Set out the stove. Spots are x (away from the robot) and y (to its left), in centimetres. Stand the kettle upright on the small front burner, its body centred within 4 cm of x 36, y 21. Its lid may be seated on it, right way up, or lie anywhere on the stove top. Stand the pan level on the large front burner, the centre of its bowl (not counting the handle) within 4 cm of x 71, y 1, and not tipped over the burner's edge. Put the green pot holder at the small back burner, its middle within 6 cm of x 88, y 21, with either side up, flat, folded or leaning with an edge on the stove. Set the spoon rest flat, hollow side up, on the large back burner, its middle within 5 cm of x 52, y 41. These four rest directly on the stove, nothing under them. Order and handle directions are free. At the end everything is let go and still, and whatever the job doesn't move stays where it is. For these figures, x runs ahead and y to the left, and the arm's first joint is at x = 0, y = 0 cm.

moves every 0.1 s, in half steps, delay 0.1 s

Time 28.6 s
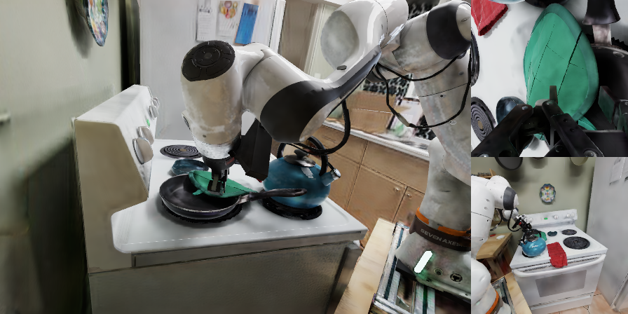C519 R503567385511577563489564424048e595474393

R489556518
R490538525
R493522531503500505500
R496516536503500505500
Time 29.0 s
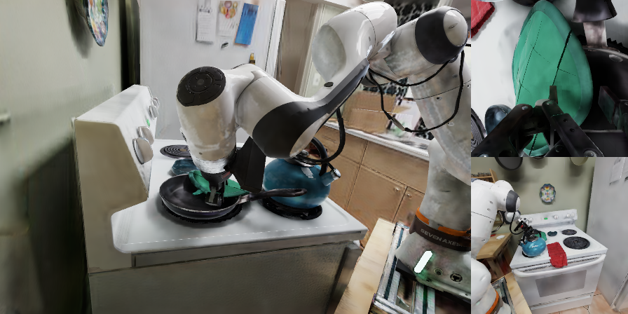C519 R502574388513577562488564424048e593476394

R497512528503498505500
R496510522503498505500
R496506513503496505500
R497504508503496505500
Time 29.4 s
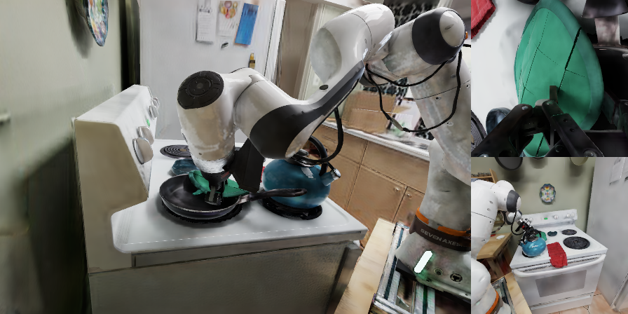C519 R502575390513577562487563424048e593476395

R497502508503496505460
R497502508503496505460
R499502506503498505460
R501502504502498502465
